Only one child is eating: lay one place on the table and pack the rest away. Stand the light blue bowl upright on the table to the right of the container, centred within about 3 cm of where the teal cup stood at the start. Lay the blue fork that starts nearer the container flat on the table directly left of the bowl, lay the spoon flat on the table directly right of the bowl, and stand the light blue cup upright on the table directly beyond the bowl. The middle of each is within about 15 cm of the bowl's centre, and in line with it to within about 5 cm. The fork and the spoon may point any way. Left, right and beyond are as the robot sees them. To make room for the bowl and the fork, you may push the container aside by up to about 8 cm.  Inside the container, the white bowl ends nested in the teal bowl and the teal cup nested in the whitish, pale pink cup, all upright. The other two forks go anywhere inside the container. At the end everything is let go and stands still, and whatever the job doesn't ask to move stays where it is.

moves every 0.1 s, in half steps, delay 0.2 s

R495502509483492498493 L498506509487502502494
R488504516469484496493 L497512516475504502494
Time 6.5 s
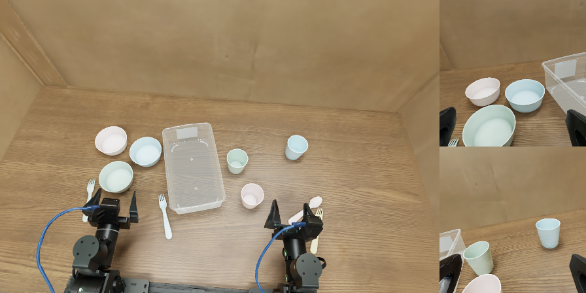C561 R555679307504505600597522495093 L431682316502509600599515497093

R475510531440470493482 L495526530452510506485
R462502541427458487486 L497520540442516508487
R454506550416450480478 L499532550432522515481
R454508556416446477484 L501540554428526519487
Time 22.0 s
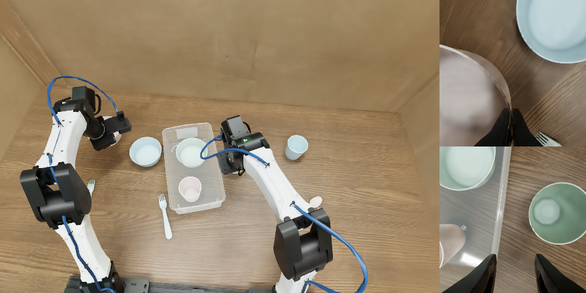C561 R519695346486595526595506529034 L413696367503598521553516417004

R565532520505502507500 L663448462503490500496
R527530500499496504500 L659460466506486500496
R504514493499494504500 L655464468506484500496
R497502497500494506500 L654472467506484500496
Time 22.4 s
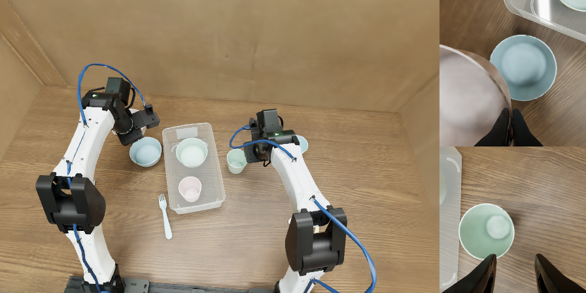C561 R533696353486593533597506523034 L442688364504597522551517415004

R497504495499494504500 L654474470506484500496
R497504492499494504500 L653482474506484500496
R498504493 L649498476502484501496
R498504493 L609518476499484502496
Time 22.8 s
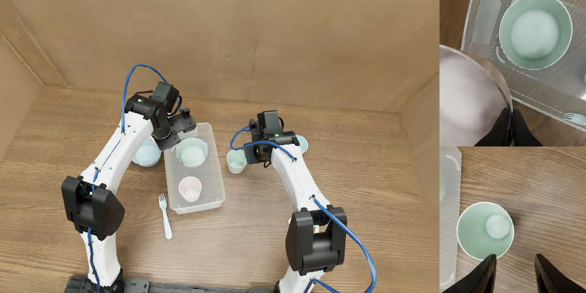C561 R533696353486593534597506525034 L467685359503597524552519416004

R498504493 L572526481499484502496
R501504493 L529514491502486501496
R501502496 L507500501504488501496
L498492506504492501496
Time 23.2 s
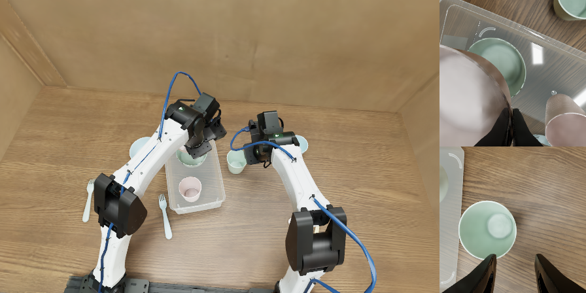C561 R532697353484593533596507526034 L487689354502598521554517418004

R500496500 L496492505
R503496500 L496492505
R503496500 L496494502
R502496501 L496494502
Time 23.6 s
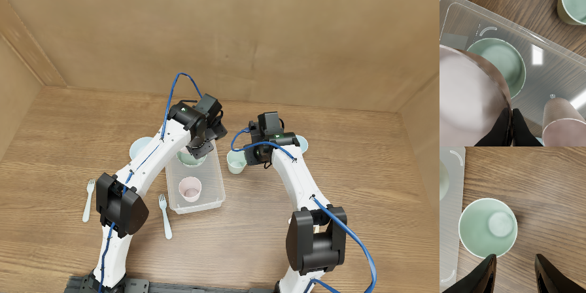C561 R532697353483593532596508527034 L487690355501597522558518420004

R500494500 L497494500
R500494500 L499494502
R500494500 L499494502
R500494500 L498496499
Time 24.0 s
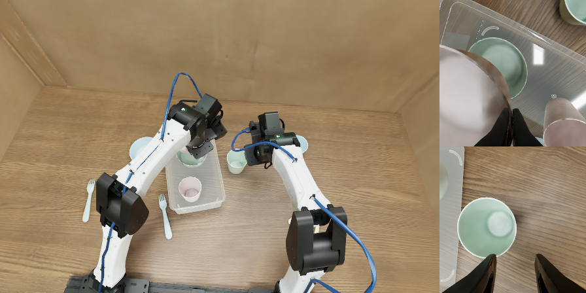C561 R532697353483593532596508527034 L487690355500597523558519421004

R500494500
R500494500
R500496500
hold
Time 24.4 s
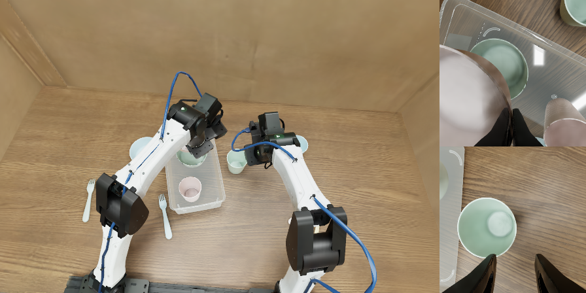C561 R532697353483593533596508527034 L487689355500597524558519421004

hold
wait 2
R495538506496502499500 L501536496
R491576513493502499500 L504570493496502502496
R488600516491502498500 L499600489495502503496
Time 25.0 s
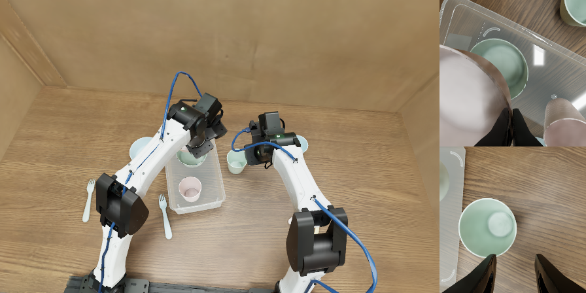C561 R532697353483592534596508527034 L487690356501597524558519421004

R488618516484504497500 L499606489
R488604511484504497500 L498590487
R487580512490502496500 L496568489
R489546509494502498500 L498544493
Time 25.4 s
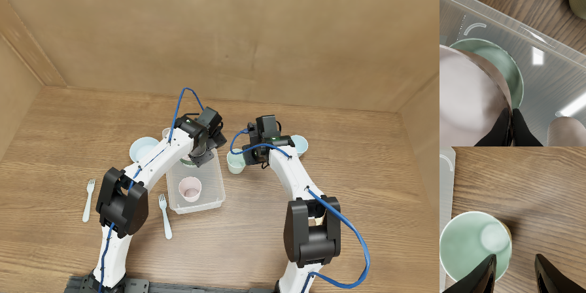C561 R532706357483592535596508526034 L487707355500598522558518420004

R493530505494502498500 L500534494
R494528500494502498496 L501516498
R496528502494502498500 L505500504501502498496
R494528500494500498490 L506498505
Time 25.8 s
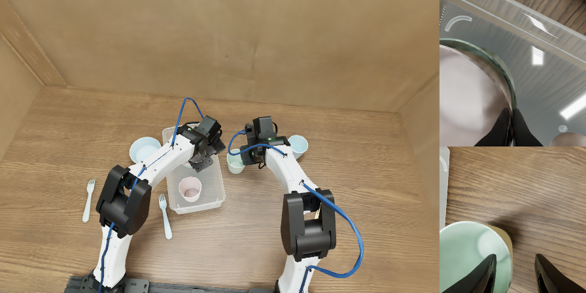C561 R530710359482592535596509526033 L487714354500598522558518420004

R496528499494500498492 L506498505
R496528499494500498489 L506498505
R496528499494502498493 L506496505
R496526499494502498490 L506498505
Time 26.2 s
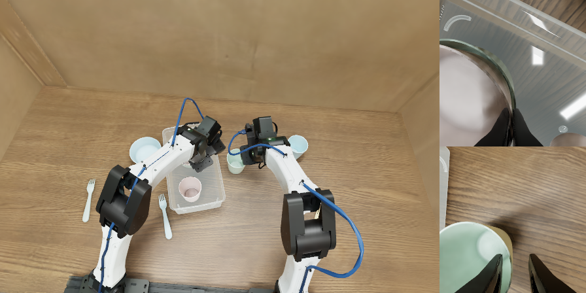C561 R530710359482592535596509526020 L487714354500598522558518420004

R498518499496502499493 L506498505
R502508501498500499487 L506498505501502498530
R503500503501500498490 L506496505501502498530
R503500503501500498495 L509474505505502497519
